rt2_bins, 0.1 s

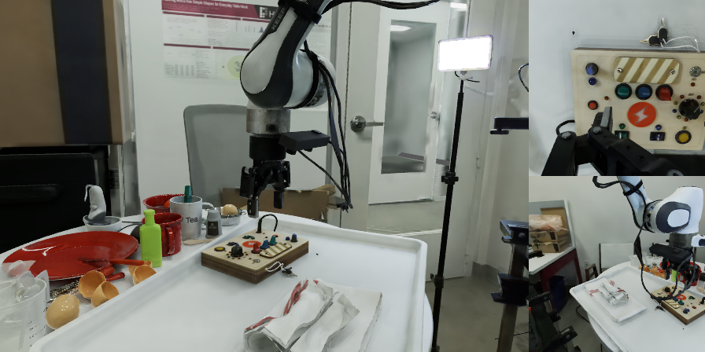R 627 -173 114, 1 1 -100, 22 98 1, 88. Camera 351 487 328, 38 -90 -18, -92 -39 1

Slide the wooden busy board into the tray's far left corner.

0 128 128 128 128 129 128 1
